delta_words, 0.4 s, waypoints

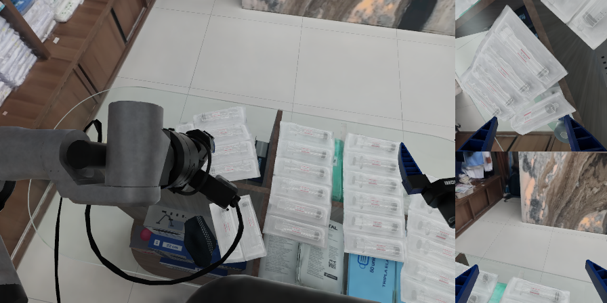R 381 517 244, -9 26 96, 99 -3 10, 102. L -55 592 243, 21 92 34, -54 40 -74, 61. Camera 730, 0 91 41, 100 0 0

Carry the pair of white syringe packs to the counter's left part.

L right 23 down 17 near 45 tipnear 4 cw 18 tipleft 12 close 9
